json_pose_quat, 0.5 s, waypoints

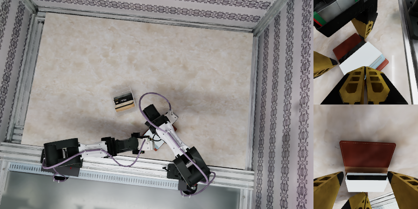R 185 -151 28, 0 -2 -100, -56 -83 2, 92. L 131 -105 29, 27 -73 -63, -96 -21 -17, 0. Camera 55 -150 1451, 18 2 -98, 11 -99 0
{"right": {"position": [0.185, -0.151, 0.028], "rotation": [0.011, 0.956, -0.293, 0.002], "gripper": 0.092}, "left": {"position": [0.131, -0.105, 0.029], "rotation": [0.204, 0.681, -0.592, 0.378], "gripper": 0.000}}

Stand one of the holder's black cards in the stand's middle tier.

{"right": {"position": [0.186, -0.151, 0.028], "rotation": [0.011, 0.956, -0.293, 0.004], "gripper": 0.085}, "left": {"position": [0.129, -0.105, 0.026], "rotation": [0.209, 0.681, -0.591, 0.379]}}
